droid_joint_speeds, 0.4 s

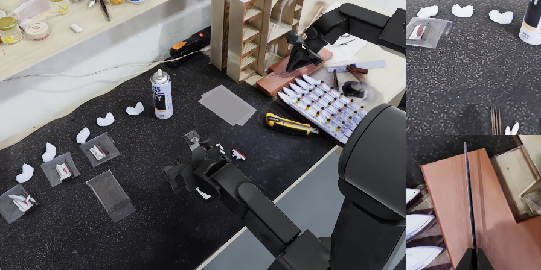R joints -36 37 28 -57 -28 66 32, 492 -283 58, 27 56 -78, 91 -42 2, 4. L joints -5 -6 0 104 6 1 -32, 438 223 95, 92 -1 -40, -1 -100 0, 99. Camera -66 626 920, 48 -45 -75, -69 -72 0

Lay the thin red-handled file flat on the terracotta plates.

[0.00, -0.01, 0.00, 0.02, 0.03, 0.00, -0.02, 1.00, 0.00, 0.00, 0.00, 0.00, 0.00, 0.00, 0.00, 0.01]
